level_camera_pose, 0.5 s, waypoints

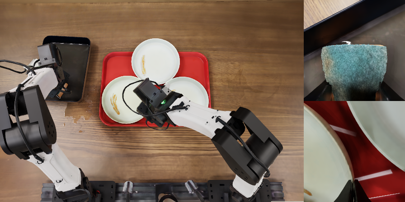R -22 880 244, -28 94 19, 77 34 -54, 3. L -378 886 358, -40 89 22, 50 1 86, 43. Camera 907, -1 95 31, 100 1 0
R495720311472594519577534446003 L406722339460589522550501586043

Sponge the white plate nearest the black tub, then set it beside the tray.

R495720311472594519577534446000 L406718339460589522550501586000
